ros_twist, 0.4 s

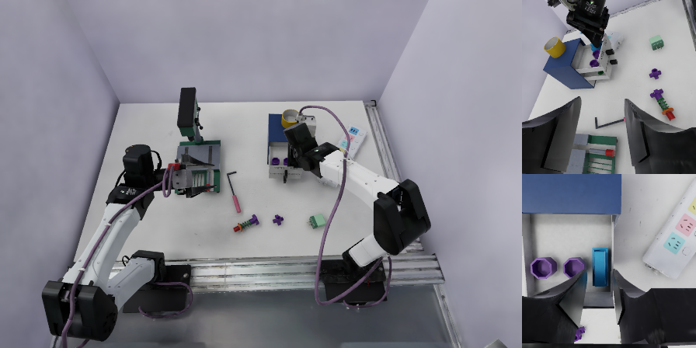R 351 -154 146, 70 -3 -71, -5 -100 0, 32. L 225 120 257, 18 -97 -14, -90 -11 -41, 55. Camera -184 -2 954, 51 -2 -86, -3 -100 1

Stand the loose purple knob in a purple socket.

right_twist: {linear: {x: -0.099, y: 0.030, z: 0.106}, angular: {x: 0.03, y: 0.12, z: -0.09}}
right_gripper: {position: 0.032}
left_twist: {linear: {x: 0.000, y: 0.000, z: 0.000}, angular: {x: 0.00, y: 0.00, z: 0.00}}
left_gripper: {position: 0.056}
